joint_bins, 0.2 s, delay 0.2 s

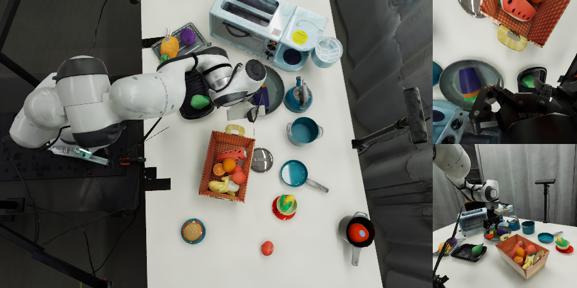R joints -31 35 42 -105 -21 120 -78, 587 84 133, -19 5 -98, -97 -16 18, 88. Camera 518 -342 1285, 1 23 -97, 100 -4 0

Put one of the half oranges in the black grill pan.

130 110 105 123 146 133 95 255
